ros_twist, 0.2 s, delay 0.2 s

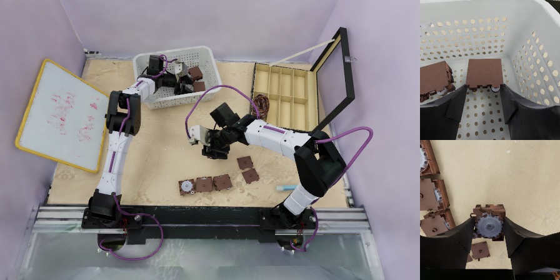R 238 -40 77, 6 52 -85, 99 4 9, 49. L 568 41 24, 9 -97 -23, -100 -9 0, 57. Camera -186 12 975, 46 -4 -89, 0 -100 4

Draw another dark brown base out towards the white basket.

right_twist: {linear: {x: 0.061, y: 0.049, z: -0.027}, angular: {x: -0.06, y: 0.18, z: -1.16}}
right_gripper: {position: 0.005}
left_twist: {linear: {x: 0.000, y: 0.000, z: 0.000}, angular: {x: 0.00, y: 0.00, z: 0.00}}
left_gripper: {position: 0.016}
